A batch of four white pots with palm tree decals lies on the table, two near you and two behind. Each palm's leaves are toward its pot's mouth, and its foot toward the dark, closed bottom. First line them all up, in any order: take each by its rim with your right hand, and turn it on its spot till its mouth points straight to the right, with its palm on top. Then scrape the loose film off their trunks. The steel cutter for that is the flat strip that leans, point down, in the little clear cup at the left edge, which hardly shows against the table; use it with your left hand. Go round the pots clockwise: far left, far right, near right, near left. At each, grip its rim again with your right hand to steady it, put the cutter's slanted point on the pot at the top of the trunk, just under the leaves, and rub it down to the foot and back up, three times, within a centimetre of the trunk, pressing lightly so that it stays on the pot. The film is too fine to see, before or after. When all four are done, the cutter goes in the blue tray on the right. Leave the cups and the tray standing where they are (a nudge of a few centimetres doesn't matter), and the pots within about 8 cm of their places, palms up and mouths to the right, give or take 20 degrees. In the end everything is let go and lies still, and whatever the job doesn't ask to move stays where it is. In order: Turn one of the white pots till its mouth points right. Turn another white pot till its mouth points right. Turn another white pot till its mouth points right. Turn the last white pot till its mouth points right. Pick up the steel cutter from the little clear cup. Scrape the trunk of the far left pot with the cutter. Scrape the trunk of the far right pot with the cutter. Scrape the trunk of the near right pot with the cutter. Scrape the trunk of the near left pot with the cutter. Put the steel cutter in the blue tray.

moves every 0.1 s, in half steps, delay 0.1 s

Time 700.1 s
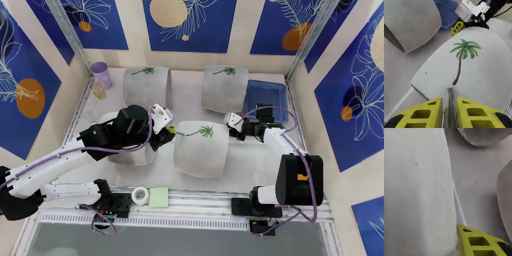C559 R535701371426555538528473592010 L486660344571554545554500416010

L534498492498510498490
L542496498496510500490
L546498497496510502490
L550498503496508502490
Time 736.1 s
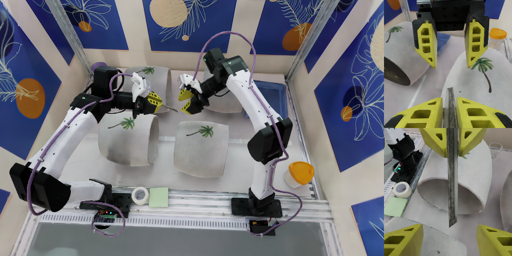C559 R488660367419554478478506597046 L475650365592535519521498402010

R474506505508504502500
R480502507510506501500
R484502507510506501500
R486498507512506501500
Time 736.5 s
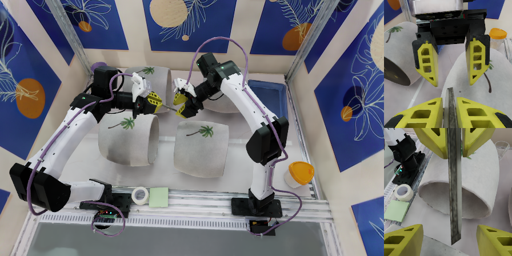C559 R484664366419554477477508597046 L475650365592535519521498402010

R488490507512504501500
R490488507514504503500
R490490505514504501500
R492490506514504501500
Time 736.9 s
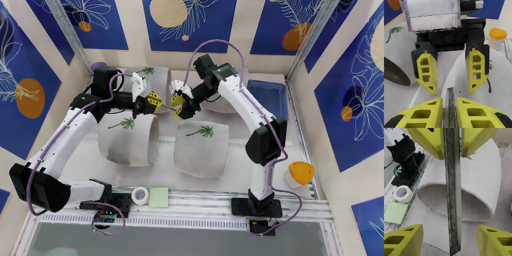C559 R482665366419553477477508597046 L475650365592535519521499402010

R496488506512504501500
R500486508512504501500
R503486510512506501500
R504486508512504501500
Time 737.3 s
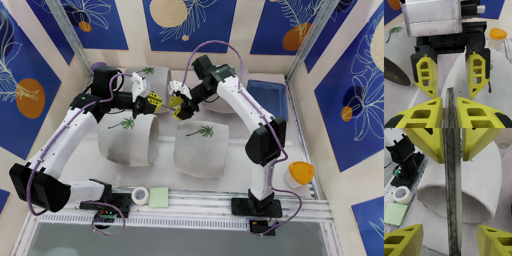C559 R481665366419554477477508597046 L475650365592535519521499402010

R504486508512504501500
R504486506512504501500
R502490506508504502500
R500498504
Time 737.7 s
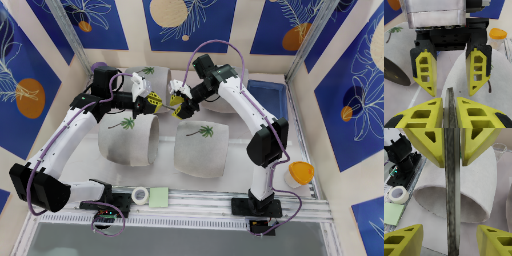C559 R481663366418554481479502598046 L475650365592535519521499402010

R500502504
R500506502
hold
hold
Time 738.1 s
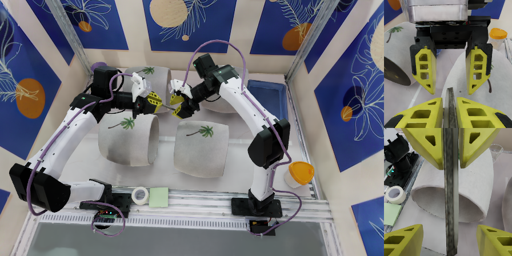C559 R481663367418554482480502598046 L475650365592535520521499402010

R500502500498500500460
R500502500500498500460
R500502500500498500476
R500500498498498500491
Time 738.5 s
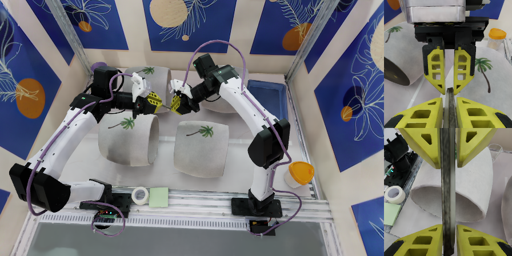C559 R481663367418554482480502598010 L475650365592535519521498402010

R500502498498498500491
R500502498498500500491
L500500502500500500534
L500500502500500500534
L500500500500500500524
hold
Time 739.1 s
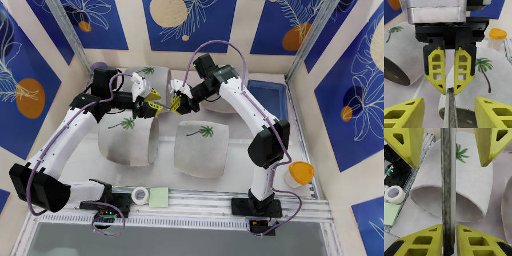C559 R481663367418554482480501598010 L475650365592535519521498402043

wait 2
R504498500 L490498497
R506496500 L478494495
R518492505498502498491 L457486490
R531488508496504496491 L439476487500500500500
R554488525494516494491 L447480485498498498500
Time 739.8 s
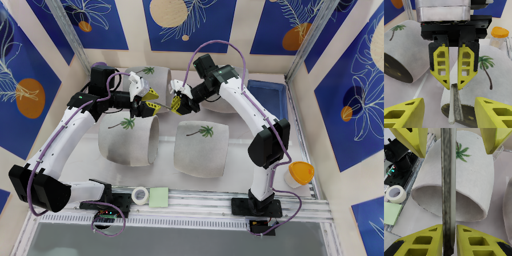C559 R484663367418555482482504598010 L469648367590536524525500403043

R570490540491526490491 L465490484496498498500
R566496538491526490491 L485500483494500498500
R570496536489530487491 L485504491494496498500
R574496534489532485491 L482504499496492498500
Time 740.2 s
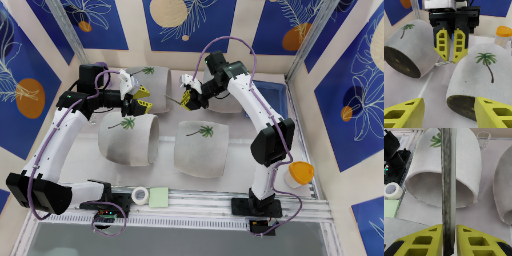C559 R493664373418557489493509599010 L466646365590536525527501404043

R570494528491530484491 L482504501496492498500
R576492532493534484491 L480510505494488498500
R580490533493536484491 L479514511492486500500
R572488528493532484491 L479518513492486500500
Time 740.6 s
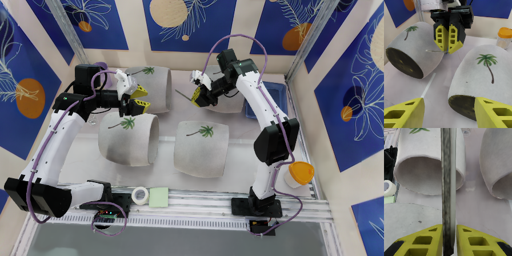C559 R503666379421561498510516598010 L464644365589535529530502405043

R578492530491534484491 L479520515492484500500
R580494531491536482491 L477520517492482500500
R572494530493532484491 L479522517494484500500
R578494532493534482491 L477522519494482500500
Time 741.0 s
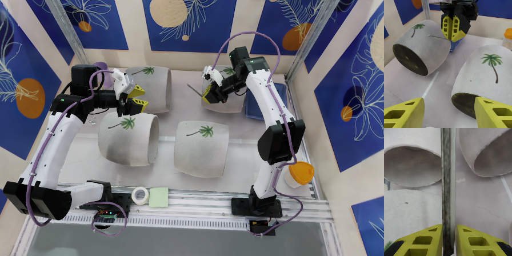C559 R516667385426567508529521593010 L462644366587536535536502407043

R580498533491536482491 L477522519494482500500
R574500530491534484491 L477522519494484500500
R580506531489536483491 L477520519494482500500
R582510533489538483491 L475522519494482502500
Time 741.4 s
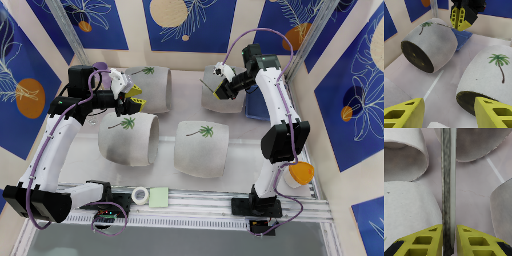C559 R525667389431571515543523587010 L460644368585536539541502409043

R574508532489534485491 L477522517494484500500
R580514535487536483491 L477522519496482500500
R584518537485538483491 L475522519496482500500
R576522536485534483491 L477522519496482500500
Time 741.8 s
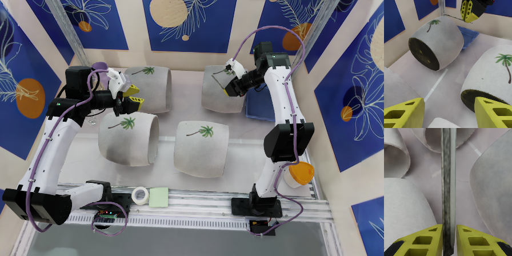C559 R536666393439575524558523578010 L458644369582537544547502412043

R582528535485536483491 L475520521496482500500
R586530535483538483491 L475520521496482500500
R580526529485534483491 L477520521496482500500
R586528533485536483491 L475520521496482500500
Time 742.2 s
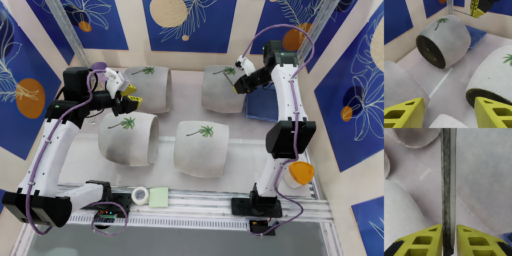C559 R549669398449581529573524563010 L456644370578537550553503415043

R588532533485538483491 L475520521496482500500
R578530530485536483491 L475522519496482500500
R584536531485538483491 L475522519496482500500
R586538535485540483491 L473522522496480500500
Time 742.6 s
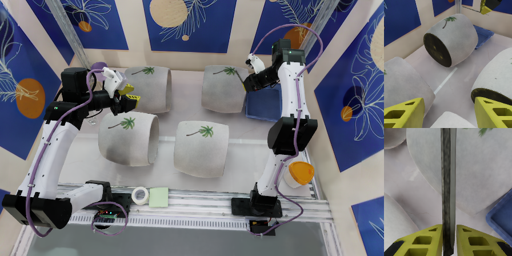C559 R558672401457584532583523551010 L454644371575538554558503418043

R580536531485536483491 L475520521496482500500
R584544535485538483491 L473520522496480500500
R586550535485538481491 L471520522498480500500
R578548532485536483491 L473520522498482500500
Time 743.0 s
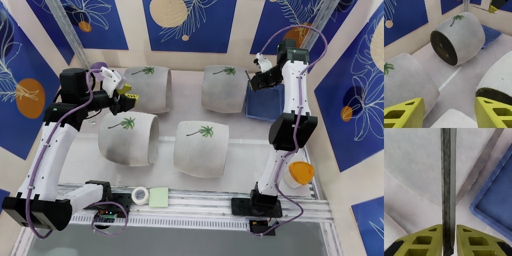C559 R568677406467588533591522535010 L451644373571538559563503422043

R582554535485538481491 L473518522498480500500
R582558537485540481491 L473518524498480500500
R576556536487536481491 L473518522498480500500
R578564536487538481491 L471518522498480500500
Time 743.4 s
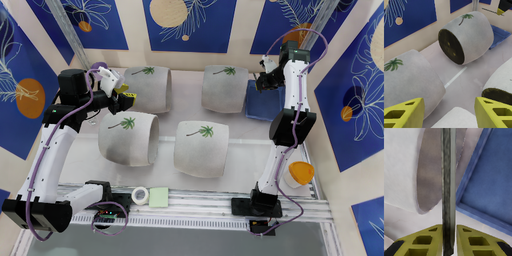C559 R578685410478593529597518516010 L449644374566539564568503427043

R580568537487540479491 L469518522498480500500
R576562540491538478491 L471520522498480500500
R575568542491538478491 L471520522498480500500
R570574540493536478491 L471520522498480500500
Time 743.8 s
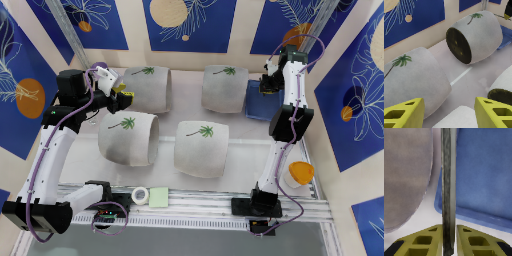C559 R585695413487596524599514499010 L446645376562539568573504432043

R571580542493538478491 L471518522500480500500
R566590538493534478491 L471518522500480500500
R560598535495530480491 L471518522500482500500
R556596531497526480491 L471516522500482498500
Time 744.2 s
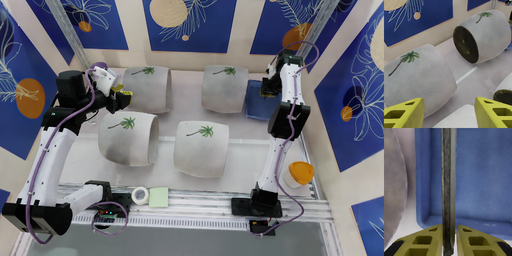C559 R590706417495598521599509485010 L444645377557539572577504436043

R547580523497520482491 L475516519500484498500
R541574520499516484491 L479516517500486498500
R537570514499512486491 L481514517500488500500
R533568510499510488491 L481514517500488500500
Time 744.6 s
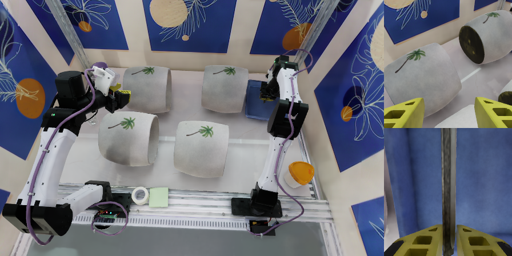C559 R592715417498598519598506480010 L443645378555539574579504439043

R533554512501508488491 L483514515500490500500
R533544512501508488491 L483514515500490498500
R531540510501508488491 L485514515500490498500
R531540508499506488491 L485514513500490498500
